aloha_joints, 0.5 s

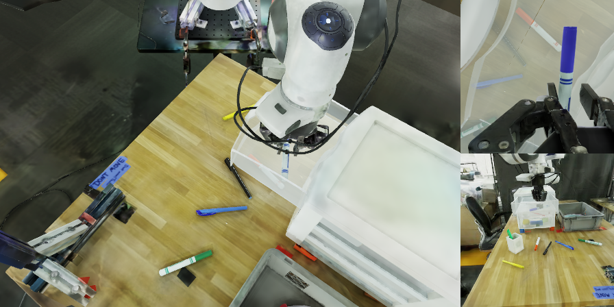R joints 28 36 -19 -83 11 118 13, 699 162 243, 0 1 -100, 12 99 0, 26. Camera 1053 33 906, -46 1 -89, 0 100 1
[0.483, 0.621, -0.327, -1.451, 0.198, 2.058, 0.218, 0.32]

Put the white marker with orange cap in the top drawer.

[0.477, 0.513, -0.335, -1.411, 0.179, 1.931, 0.190, 0.31]
